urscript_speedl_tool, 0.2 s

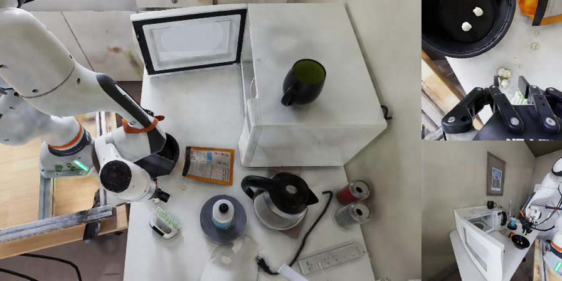R -187 897 264, 6 98 18, 91 2 -42, 40. Camera 960, 0 89 46, 100 0 0

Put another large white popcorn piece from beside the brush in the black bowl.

speedl(in_tool([0.000, -0.003, 0.038, -0.08, -0.09, 0.52]), a=5)
rq_move(140)
